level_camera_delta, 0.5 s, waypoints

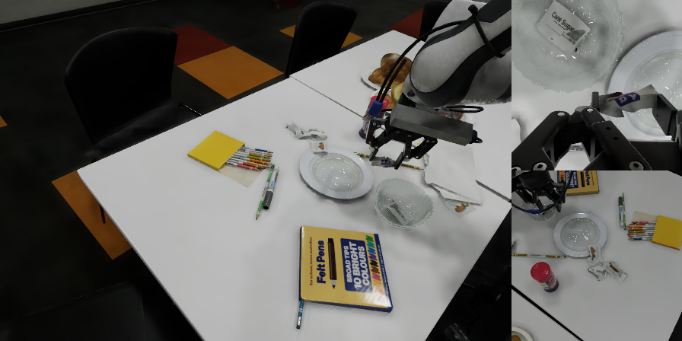R 332 490 549, -9 100 -1, -96 -8 28, 55. Camera 591, 6 70 71, 100 -8 0

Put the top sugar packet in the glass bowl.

R543514429503495498486
